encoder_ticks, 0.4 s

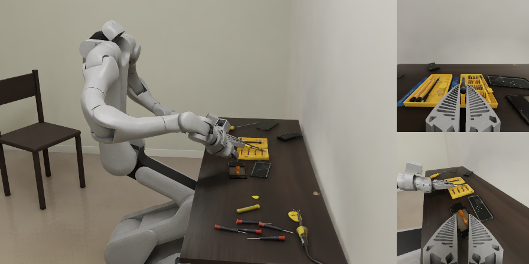R joints -69 -67 -30 -115 43 -30 36, 499 -84 89, 32 72 -61, 91 -41 0, 31. L joints 100 45 35 -120 -37 1 45, 537 183 43, 95 0 -30, 0 -100 0, 14. Camera 533 -1767 811, -10 93 -34, 99 10 0
1261,1290,1707,734,2534,1707,2462,31,3180,2565,2445,686,1623,2061,2556,14

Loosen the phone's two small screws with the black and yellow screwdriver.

1261,1290,1707,734,2534,1707,2462,32,3189,2553,2435,690,1629,2067,2546,0
